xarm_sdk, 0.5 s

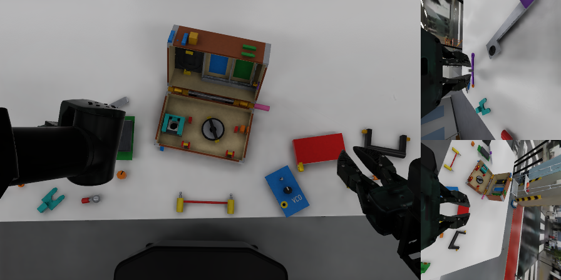R 397 -267 194, 68 19 -71, 26 -97 -1, 20. L 392 416 24, -9 70 -71, -99 -13 0, 24. Camera 303 -1 843, 17 -1 -98, 2 -100 2
right.set_servo_cartesian([397.4, -266.8, 193.6, -179.6, -44.6, 14.8])
right.set_gripper_position(181)
left.set_servo_cartesian([392.2, 415.8, 24.2, -180.0, 44.9, -82.3])
left.set_gripper_position(213)

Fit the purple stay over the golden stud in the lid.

right.set_servo_cartesian([397.5, -266.6, 193.6, -179.6, -44.6, 14.7])
right.set_gripper_position(182)
left.set_servo_cartesian([390.9, 421.9, 18.1, -180.2, 44.9, -82.5])
left.set_gripper_position(0)
